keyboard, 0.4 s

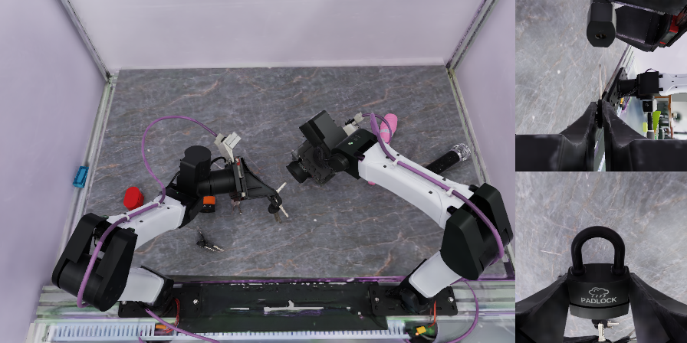R 92 837 466, -11 85 51, 62 46 -63, 53. L 0 832 396, 93 26 27, 35 -89 -31, 5. Camera 979, -3 88 47, 100 3 0

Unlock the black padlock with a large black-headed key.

R> a8 s7 q2 x13 L> d1 f1 s1 i1 q1 x5
